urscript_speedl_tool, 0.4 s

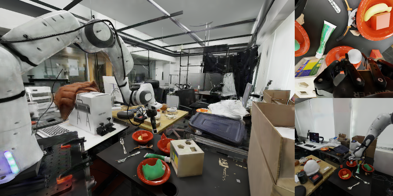R 55 400 799, 18 98 -1, 1 1 100, 38. Camera 548, 0 20 98, 100 0 0

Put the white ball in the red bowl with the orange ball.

speedl(in_tool([-0.121, -0.059, 0.032, -0.05, 0.26, -0.04]), a=5)
rq_move(255)
